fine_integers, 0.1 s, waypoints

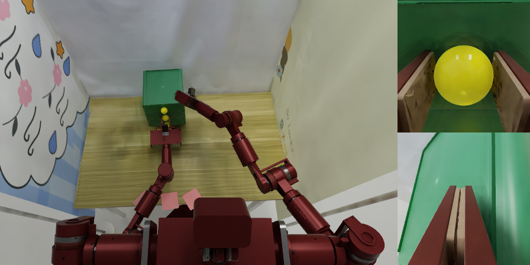R 652 130 232, 66 62 -41, 11 -63 -77, 0. L 589 196 107, 100 7 -3, 7 -100 -1, 30. Camera -1 53 1313, 40 -1 -92, 0 -100 1
65159,12952,23223,-20934,2670,-8637,0,58857,19637,10742,-22153,-735,-21459,3022

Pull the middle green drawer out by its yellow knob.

65049,12949,23020,-21115,2642,-8534,0,57101,19511,10659,-22200,-728,-21450,0
